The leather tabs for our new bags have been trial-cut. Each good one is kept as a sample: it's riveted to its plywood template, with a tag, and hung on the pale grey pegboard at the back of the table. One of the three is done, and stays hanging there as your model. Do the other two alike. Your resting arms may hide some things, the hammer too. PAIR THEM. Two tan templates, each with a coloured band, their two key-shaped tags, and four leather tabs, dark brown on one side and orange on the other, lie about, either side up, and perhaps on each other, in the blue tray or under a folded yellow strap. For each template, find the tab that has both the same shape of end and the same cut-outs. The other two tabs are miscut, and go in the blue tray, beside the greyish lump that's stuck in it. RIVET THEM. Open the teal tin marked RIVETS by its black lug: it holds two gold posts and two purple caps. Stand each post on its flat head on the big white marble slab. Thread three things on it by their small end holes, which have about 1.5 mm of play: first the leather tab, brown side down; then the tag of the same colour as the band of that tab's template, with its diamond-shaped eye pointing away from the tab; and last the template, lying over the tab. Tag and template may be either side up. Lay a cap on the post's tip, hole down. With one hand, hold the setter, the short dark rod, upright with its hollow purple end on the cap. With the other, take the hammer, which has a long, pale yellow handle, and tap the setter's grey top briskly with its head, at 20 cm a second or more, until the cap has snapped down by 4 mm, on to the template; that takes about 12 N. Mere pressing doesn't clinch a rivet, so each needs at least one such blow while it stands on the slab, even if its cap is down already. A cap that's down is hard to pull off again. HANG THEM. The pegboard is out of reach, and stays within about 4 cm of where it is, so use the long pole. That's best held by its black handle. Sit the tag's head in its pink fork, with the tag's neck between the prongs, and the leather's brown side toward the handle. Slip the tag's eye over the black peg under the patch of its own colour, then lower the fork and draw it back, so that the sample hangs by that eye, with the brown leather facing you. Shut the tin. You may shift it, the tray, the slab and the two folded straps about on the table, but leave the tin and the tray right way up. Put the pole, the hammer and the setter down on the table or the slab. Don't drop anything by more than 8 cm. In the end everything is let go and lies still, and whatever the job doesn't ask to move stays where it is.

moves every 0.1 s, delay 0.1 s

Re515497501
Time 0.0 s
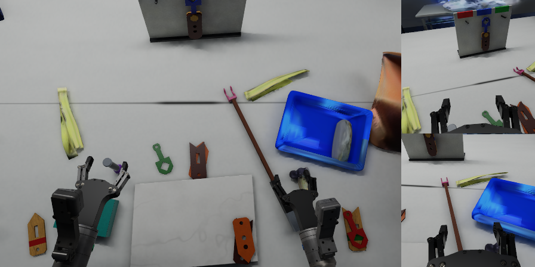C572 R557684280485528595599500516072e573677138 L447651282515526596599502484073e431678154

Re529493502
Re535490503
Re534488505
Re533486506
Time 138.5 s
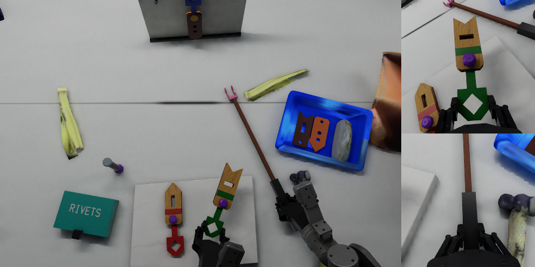C572 R557712268475575562593499538022e616639163 L507691247517552584583539459047e425672165

L508479505534527519490
L505481505536526518490
L501482506537524516490
L497484506537523515490e472468511
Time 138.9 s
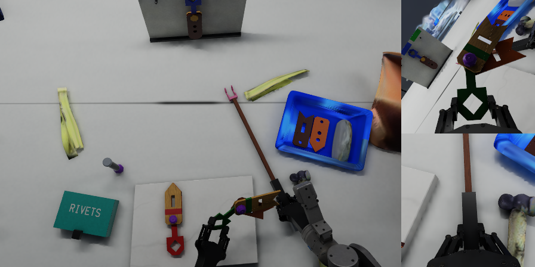C572 R557712268475575562593499538022e616639163 L510681249543509590554577466047e408657176

L494484508538522515490e479472509
L490486509538521516490
L487485510538520516490
L484484512538519517490
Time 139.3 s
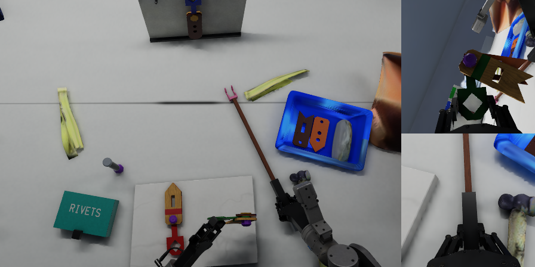C572 R557712268475575562593499538022e616639163 L508673250572475565530595504047e401646181

L483484512539517517490
R500489500 L481483512540516518490
R500479499 L482483510539516520490
R504470485502491502490 L479482510537515523490e499475513
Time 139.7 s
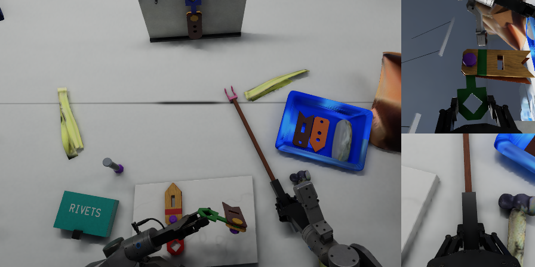C572 R557708267475575561593500538022e618636161 L501667253592470526513584552047e400635188

R506469470503482503490 L478483510536514526490e496471510
R514474462503479501490 L473480511534511528490
R512479458503478502490 L473479508533509531490
R513481458503478503490 L470480502531509534490
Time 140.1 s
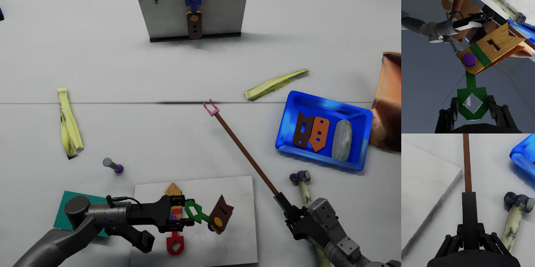C572 R559696253453570554577502564022e626623152 L491663254600508500496550586047e397620190

R512483457502478502490 L468479498529510535490
R512483457502478502490 L462479489526512534490
R512482457502478503490 L457479481524514534490
R514483458502478502490 L455484468518515525490
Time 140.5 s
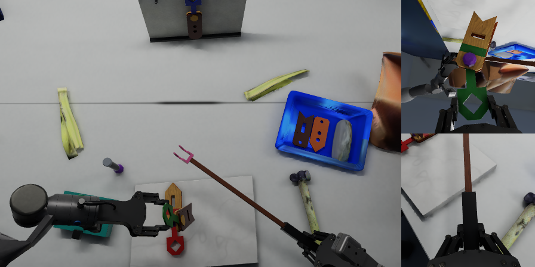C572 R562687235434565537550502587022e629612142 L474658250581559495498511599047e389601182

R514484459502479502490 L457486458512515516490
R512485465502482502490 L476495465506511508490
R511488470502485502490 L498495476504508501490
R507492481501490501490 L506499487502505500490
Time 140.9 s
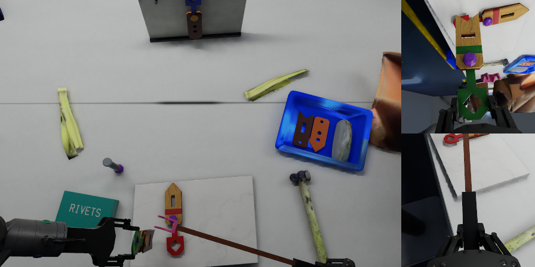C572 R566680220423562518523500597022e630606138 L464654236571570490514500599047e383595173

R505496488500495500490 L507500495
R502498495 L505500499
R502500498 L503499499
hold
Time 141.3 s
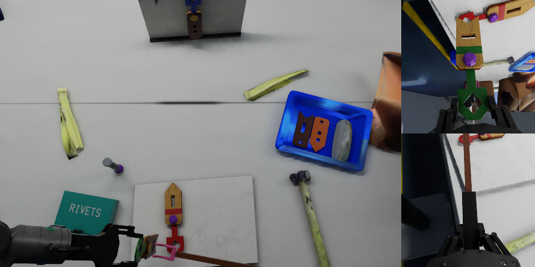C572 R567679217423562515518499598022e630604137 L465655235571570490515499599047e383595172

hold
L506497500
L511494499501501500490
L514495498
L515497498
